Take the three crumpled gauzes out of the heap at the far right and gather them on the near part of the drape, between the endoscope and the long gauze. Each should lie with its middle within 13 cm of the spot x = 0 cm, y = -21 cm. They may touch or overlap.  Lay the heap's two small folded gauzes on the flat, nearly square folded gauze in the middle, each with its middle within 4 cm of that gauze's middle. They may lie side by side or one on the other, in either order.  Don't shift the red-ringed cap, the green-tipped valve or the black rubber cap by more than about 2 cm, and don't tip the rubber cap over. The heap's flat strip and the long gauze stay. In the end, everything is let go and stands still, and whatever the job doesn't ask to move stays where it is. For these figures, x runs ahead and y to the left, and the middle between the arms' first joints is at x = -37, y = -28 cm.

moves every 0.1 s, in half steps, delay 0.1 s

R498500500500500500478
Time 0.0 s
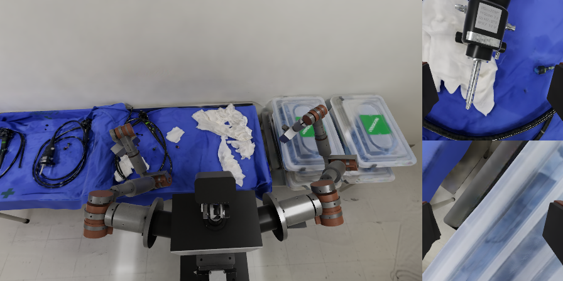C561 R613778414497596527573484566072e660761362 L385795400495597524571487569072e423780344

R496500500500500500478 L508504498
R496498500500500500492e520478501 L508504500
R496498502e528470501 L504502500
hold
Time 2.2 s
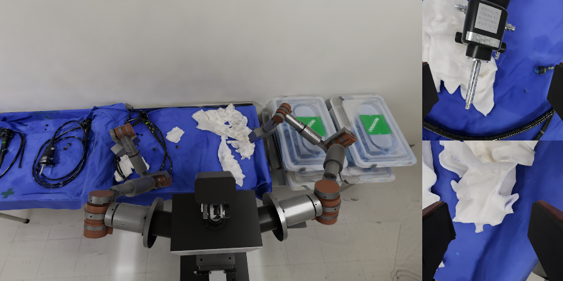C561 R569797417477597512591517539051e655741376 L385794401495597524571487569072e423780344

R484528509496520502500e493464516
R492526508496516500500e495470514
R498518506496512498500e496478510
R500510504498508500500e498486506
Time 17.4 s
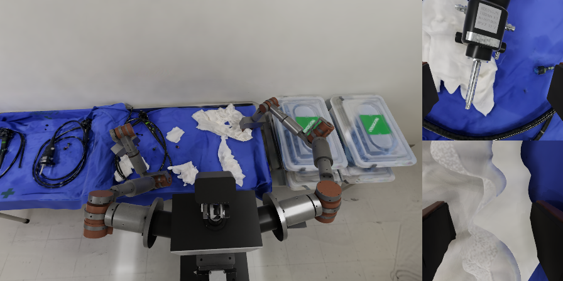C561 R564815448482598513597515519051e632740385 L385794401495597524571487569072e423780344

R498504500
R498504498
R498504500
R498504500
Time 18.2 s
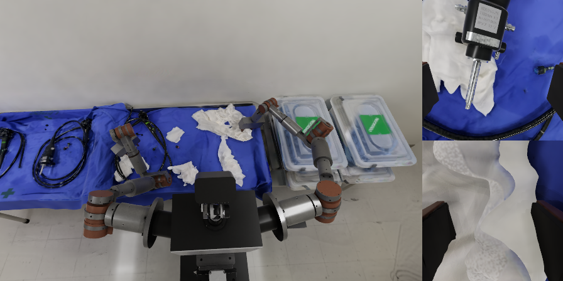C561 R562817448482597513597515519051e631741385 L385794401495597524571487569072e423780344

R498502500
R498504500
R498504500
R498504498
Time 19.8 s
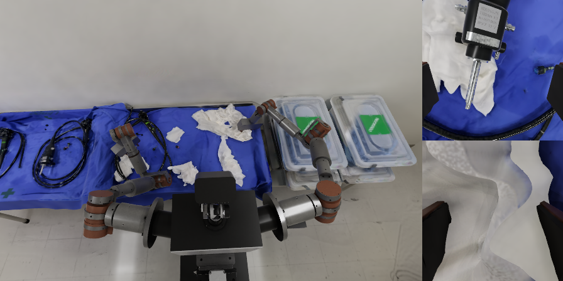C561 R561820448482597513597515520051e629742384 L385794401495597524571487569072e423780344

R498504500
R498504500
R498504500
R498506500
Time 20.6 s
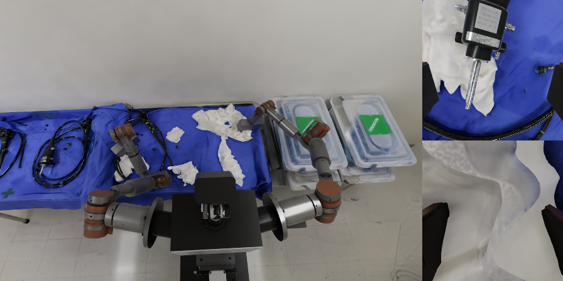C561 R560821448482598513597515520051e629743384 L385794401495597524571487569072e423780344

R498506500
R500500500
R500500500
hold
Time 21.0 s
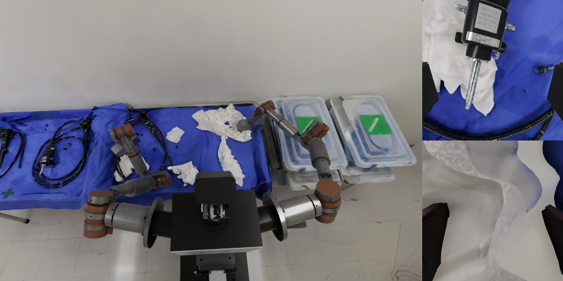C561 R560822448482598513597515520051e628743384 L385794401495597524571487569072e423780344

hold
R500500502500500500460
R504500504500500500460
R504496502500500502462
R502494500500500502463
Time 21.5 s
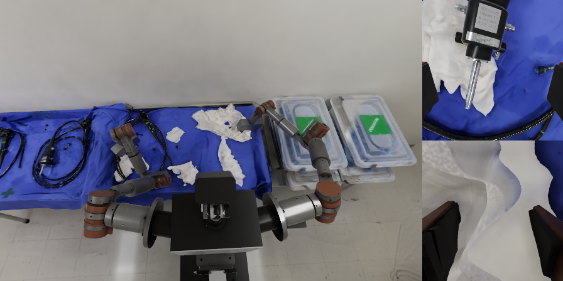C561 R560821448482597513597516519036e629743384 L385794401495597524571487569072e423780344

R506490500500500506465
R506486500498500510466
R508480500495500518470
R510474498495500526474
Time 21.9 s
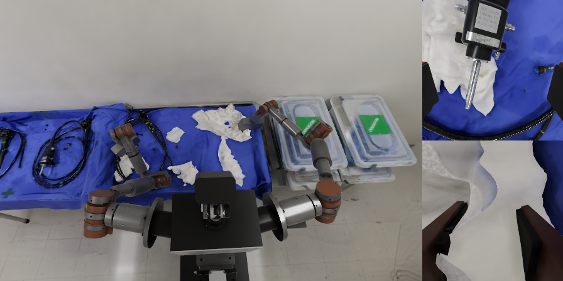C561 R561818448473596511595524520022e633744383 L385794401495597524571487569072e423780344

R508472496495502528479
R504468496495502530485
R504460496495500526489
R504456494495500518492
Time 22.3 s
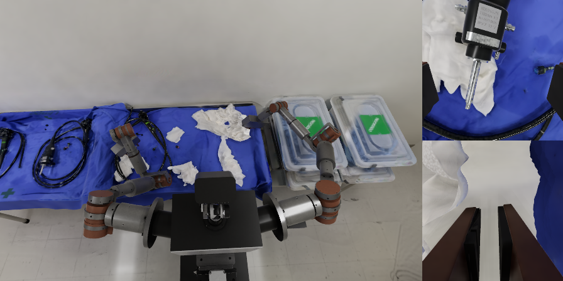C561 R561811447454588508588544518008e641745380 L385794401495597524571487569072e423780344

R500444494497500512492
R500436494500500506492
R491432488
R483432479
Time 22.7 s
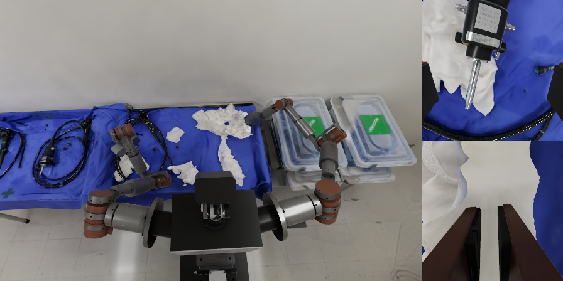C561 R560798445449586506585550517008e646742380 L385794401495597524571487569072e423780344

R470436465
R460446452
R477472471
R494492496
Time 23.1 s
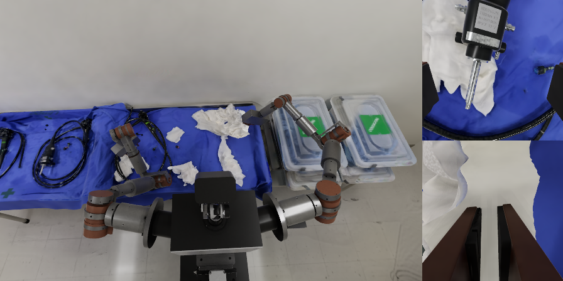C561 R553786437448585507585550518008e647739380 L385794401495597524571487569072e423780344

hold
hold
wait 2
R494504496e498500500
R477514485500502498493e492500504
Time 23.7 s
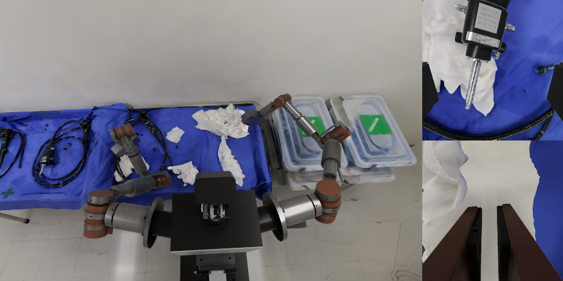C561 R554787437449585507585550517007e647738381 L385794401495597524571487569072e423780344

R455526468500504494493e484500505
R434534449502502492494e474500509
R421540432504500494494e467500511
R412544416504500496494e463498512
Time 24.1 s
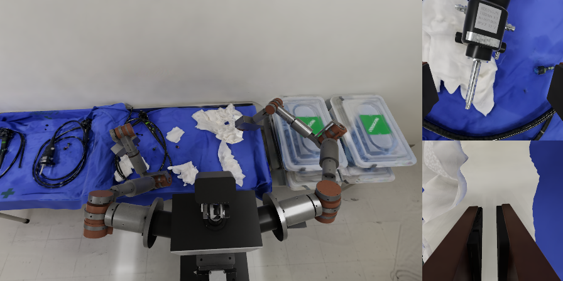C561 R541795427453588509588546515007e642738382 L385794401495597524571487569072e423780344

R409546398504498496494e459496514
R413542386502496500494e457494514
R420538372502494504495e459492514
R432536367500492504495e459490512
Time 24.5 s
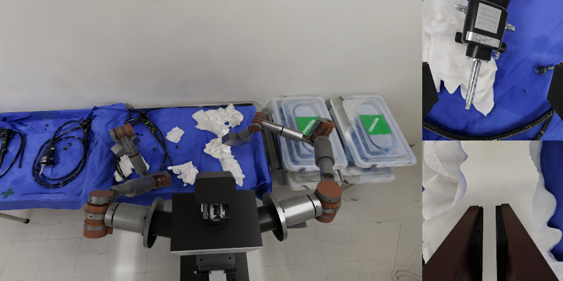C561 R522804403452587511587546517006e634737385 L385794401495597524571487569072e423780344

R446530367498490506495e461490512
R460526376498490506495e465490510
R475522393496492504495e472490509
R486514417496494504496e480492505
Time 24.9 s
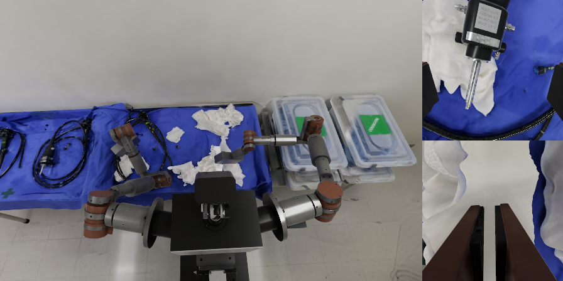C561 R513810377448585506584550520005e627736387 L385794401495597524571487569072e423780344

R494506454496496502496e490496504
R499504484e496498502
hold
hold
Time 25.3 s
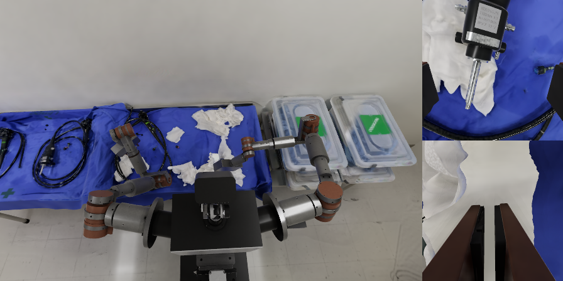C561 R512810371447585503583551521005e625735387 L385794401495597524571487569072e423780344

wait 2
R498512498
R498524498500498502496
R500528498
R502518500
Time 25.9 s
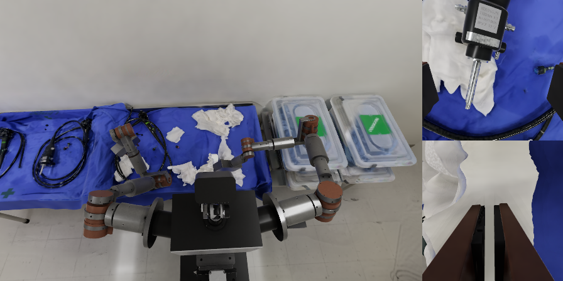C561 R512814371446584503583552522004e625737387 L385794401495597524571487569072e423780344

R502518500
R500524500
R500518500
R500510500
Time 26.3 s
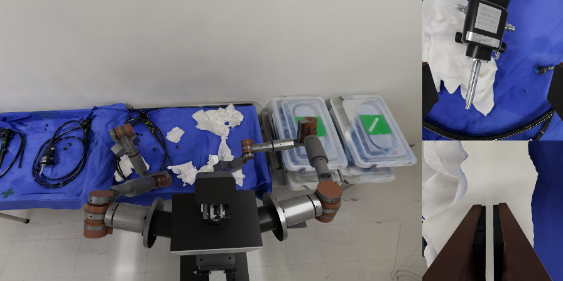C561 R512818371446584503583552522003e625739386 L385794401495597524571487569072e423780344

R500510500
R498502498502500500535
R496494498502500500535
R500480500500500500518
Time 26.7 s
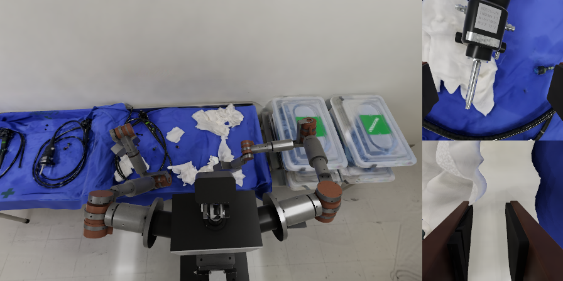C561 R512818371446584503583552522037e625739386 L385794401495597524571487569072e423780344

R508470502
R518448507500500500527
R524434507500500500527
R514418507502500500509
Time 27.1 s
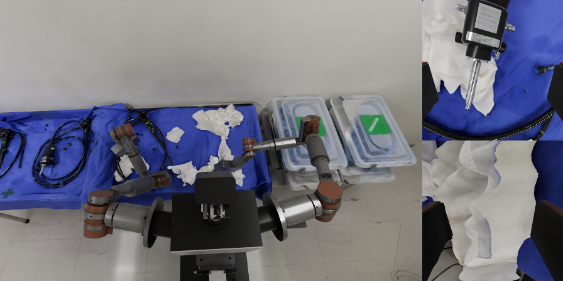C561 R515809371447585503583552522064e627733388 L385794401495597524571487569072e423780344

R504408504
R500400506
R500394504
R498438504
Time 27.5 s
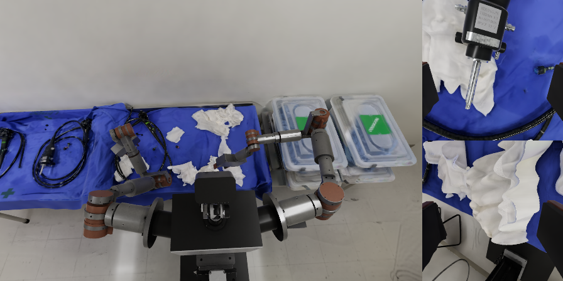C561 R516788371447585503583551522064e629723390 L385794401495597524571487569072e423780344

R498482504
hold
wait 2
R502508506504498498500e500500500
R507526526514492495500e496498502
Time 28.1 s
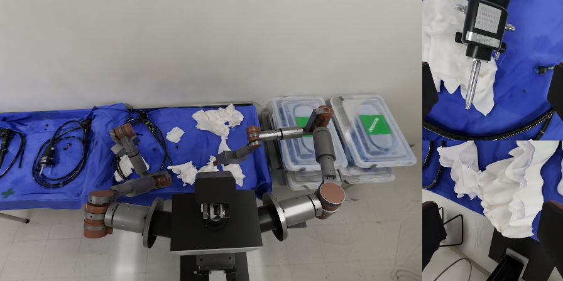C561 R515786372447584504583551524064e628718390 L385794401495597524571487569072e423780344

R514548555531484487500e490492504
R524566579545476480500e482486505
R534572598553466474500e478482505
R545574620564458467500e474478505
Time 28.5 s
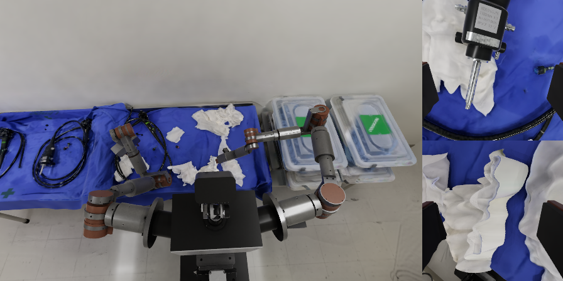C561 R521799389457587523581527552064e625716391 L385794401495597524571487569072e423780344

R554564637570454459500e470476505
R560550643572448453500e468472505
R558528645570446449500e468470505
R556508645569446445500e468470503
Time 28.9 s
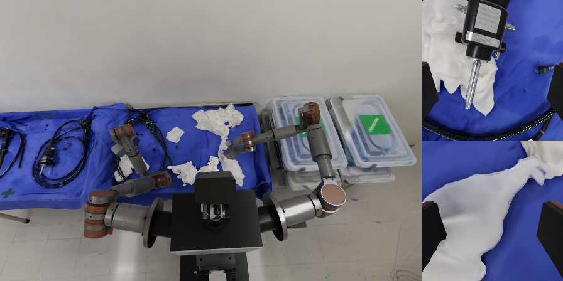C561 R533811420470578555552465578064e619711392 L385794401495597524571487569072e423780344

R548490630562450447500e470474503
R539478614556456450500e472476501
R528472595548462454500e474478501
R517474569536472466500e480484499
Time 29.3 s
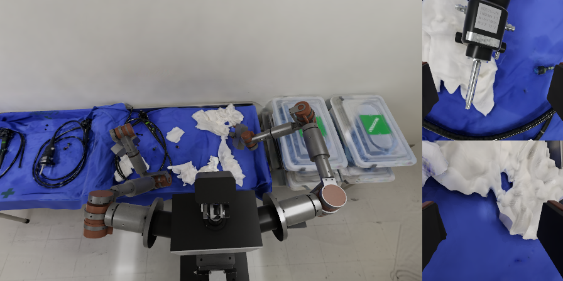C561 R542807445474560576504423563064e614706392 L385794401495597524571487569072e423780344

R508482540521484481500e490490500
R503492514508494492500e496496500
hold
hold
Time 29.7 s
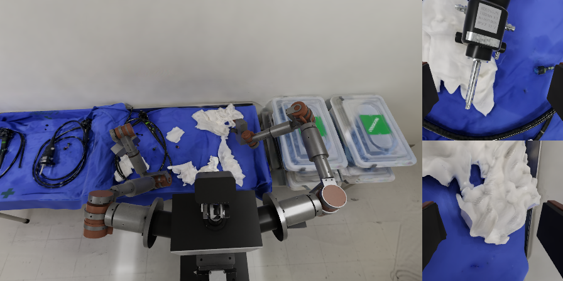C561 R543805450474555579493417556064e612705392 L385794401495597524571487569072e423780344

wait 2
R497516516e498512500
R496546550500498500500e492540502
R503568570500496500500e492558500
R510560552e494548500
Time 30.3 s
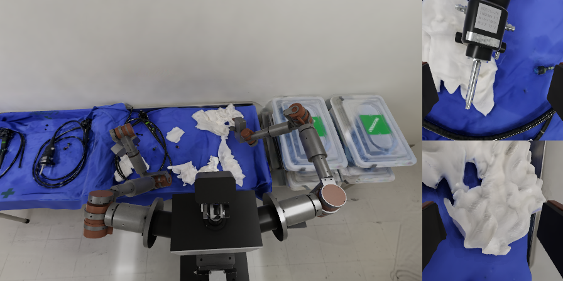C561 R543812460472555579492417555064e611709392 L385794401495597524571487569072e423780344

R507528518e498522500
R500506502
hold
hold
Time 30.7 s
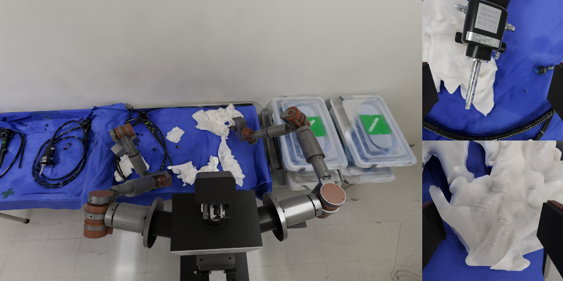C561 R544816463472555579492417555064e610715392 L385794401495597524571487569072e423780344

hold
R500502500
R500504500
R500506500
R500506500
R500506498
R500506498
hold
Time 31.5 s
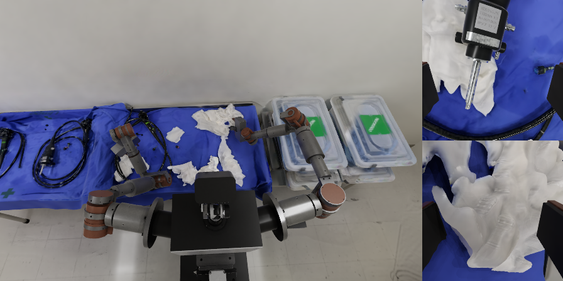C561 R544817463472555579491417555064e610715392 L385794401495597524571487569072e423780344

R500502500
R500504500
R500506500
R500506500
R500504500
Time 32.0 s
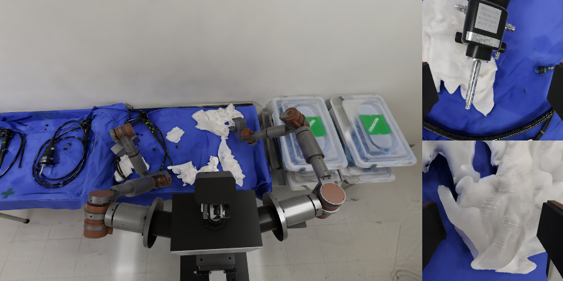C561 R544818463472555579492417555064e610716392 L385794401495597524571487569072e423780344

R500506500
hold
R500504500
R500504500
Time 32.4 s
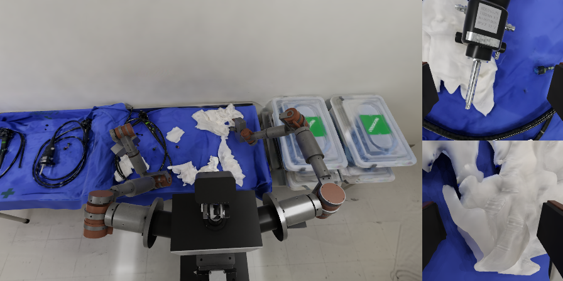C561 R544819463472555579491417555064e610717392 L385794401495597524571487569072e423780344

R500500500
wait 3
R500502502
R500502504
R500500504
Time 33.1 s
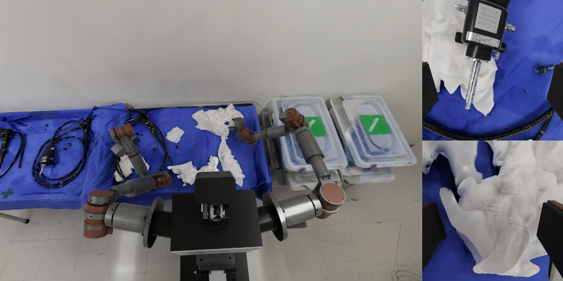C561 R544819463472555579492417555064e610717392 L385794401495597524571487569072e423780344

R500500504
hold
R498500504
R500500506
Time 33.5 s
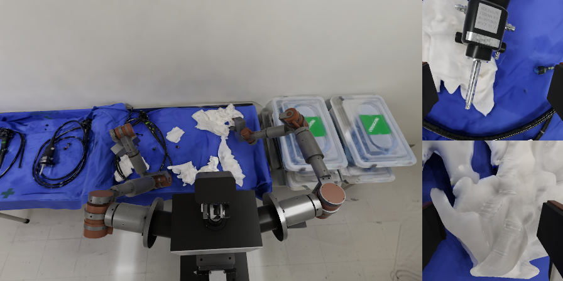C561 R543819464472555579492417555064e609717392 L385794401495597524571487569072e423780344

R500498504
R500500504
R500500504
R500500504
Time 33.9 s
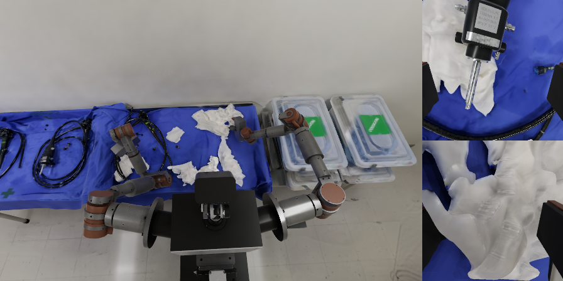C561 R543819465472555579492417555064e609717392 L385794401495597524571487569072e423780344

R500500504
R500500504
R498500504
hold
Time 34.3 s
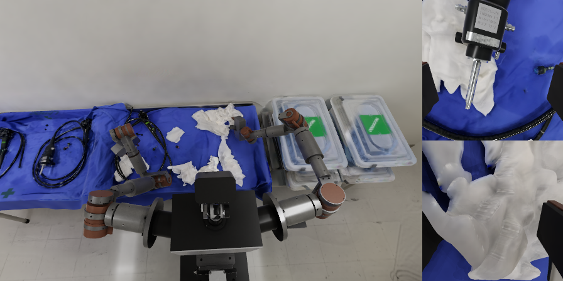C561 R543819466472555579492417555064e609717392 L385794401495597524571487569072e423780344

R500500504
R500500504
R500498504
R500500504
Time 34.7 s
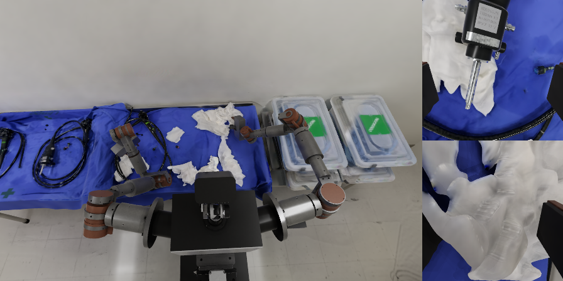C561 R543819466472555579492417555064e609717392 L385794401495597524571487569072e423780344

R500500504
hold
hold
hold
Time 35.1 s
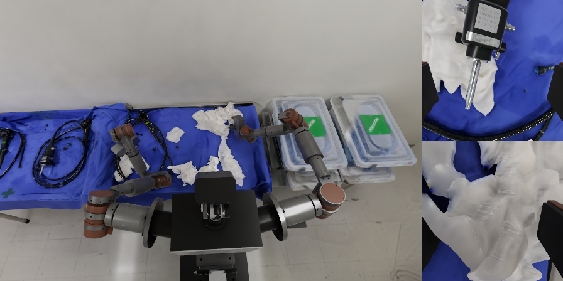C561 R543819467472555579492417555064e608717392 L385794401495597524571487569072e423780344

hold
R500498502
R500496502500498500500
R498496502
R498496504
R498496504
R498496502
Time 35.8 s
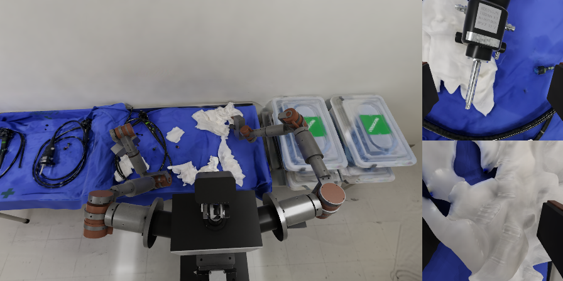C561 R542818467471555578492417555064e608717392 L385794401495597524571487569072e423780344

R500496502
R500496502
R498496502
R500496504
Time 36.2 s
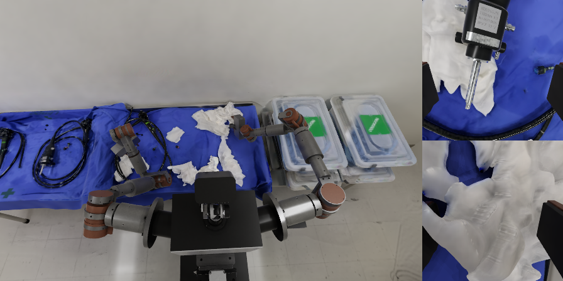C561 R542817467471555578492417555064e608716392 L385794401495597524571487569072e423780344

R500496504
R500496504
R500496502502498500500
R500494502
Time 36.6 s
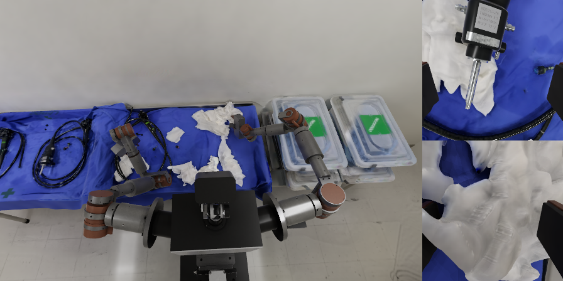C561 R542816468471554579491417554064e608716392 L385794401495597524571487569072e423780344

R500496504
R500496504
hold
hold
